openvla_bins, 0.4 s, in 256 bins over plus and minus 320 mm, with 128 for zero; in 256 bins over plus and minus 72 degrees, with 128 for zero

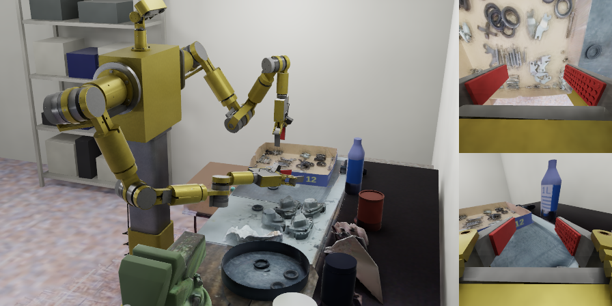R 252 86 2040, 81 -1 58, 55 32 -77, 63. L 216 -43 2296, -1 94 35, -32 33 -89, 83. Camera 879, 0 -94 -34

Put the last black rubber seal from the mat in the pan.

102 133 168 117 98 125 199 128 128 128 128 128 128 255
